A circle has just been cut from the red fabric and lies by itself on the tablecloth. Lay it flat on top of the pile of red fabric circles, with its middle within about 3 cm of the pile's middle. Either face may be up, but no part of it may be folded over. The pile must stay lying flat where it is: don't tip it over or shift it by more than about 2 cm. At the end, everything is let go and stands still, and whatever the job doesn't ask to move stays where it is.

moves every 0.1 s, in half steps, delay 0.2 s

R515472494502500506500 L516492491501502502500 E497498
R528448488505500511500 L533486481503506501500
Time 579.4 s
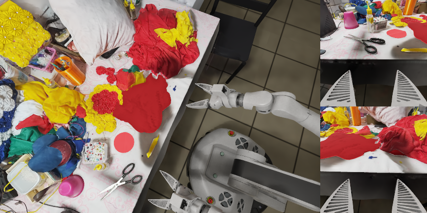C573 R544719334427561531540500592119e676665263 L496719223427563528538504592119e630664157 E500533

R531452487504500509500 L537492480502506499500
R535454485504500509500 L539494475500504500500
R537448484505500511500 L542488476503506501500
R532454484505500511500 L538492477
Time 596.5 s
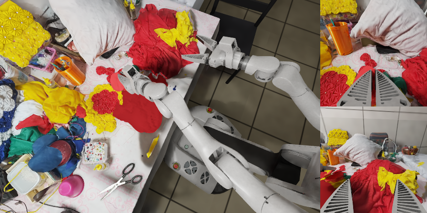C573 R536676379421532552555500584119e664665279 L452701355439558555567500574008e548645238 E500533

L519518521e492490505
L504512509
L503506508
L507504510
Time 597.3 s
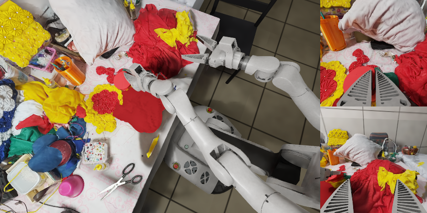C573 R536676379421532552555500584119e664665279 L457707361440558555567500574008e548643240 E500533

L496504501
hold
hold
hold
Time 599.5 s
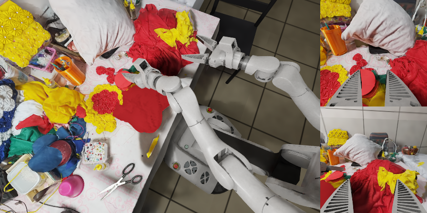C573 R536676379421532552555500584119e664665279 L464694359439557555567501574077e551647236 E500533

L513496484500500500519e499506484
L497506492498500501506
hold
hold
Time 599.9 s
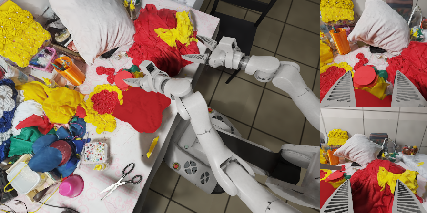C573 R536676379421532552555500584119e664665279 L470688352440558555567501574118e554652232 E500533

hold
hold
hold
hold
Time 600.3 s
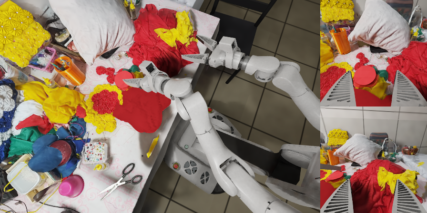C573 R536676379421532552555500584119e664665279 L470688352439558555567501574118e554652232 E500533

hold
hold
hold
hold
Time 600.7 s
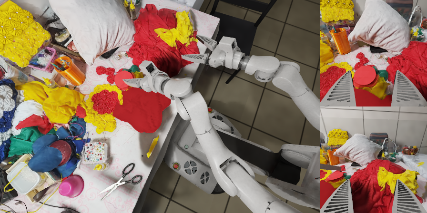C573 R536676379421532552555500584119e664665279 L470688352439558555567501574118e554652232 E500533

hold
hold
hold
hold
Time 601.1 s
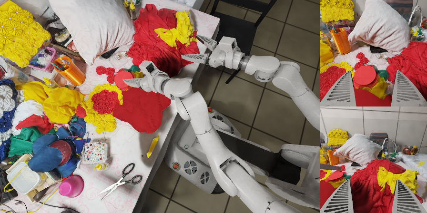C573 R536676379421532552555500584119e664665279 L470688352439558555567501574118e554652232 E500533

done
